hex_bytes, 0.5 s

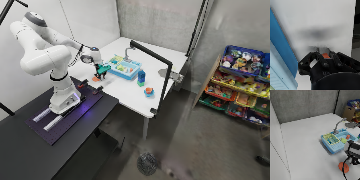R -356 820 983, -1 100 3, -72 1 -69, 38. Camera 848, 0 71 70, 100 1 0

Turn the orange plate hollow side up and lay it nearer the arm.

4FA8A782E7EA6D674890E
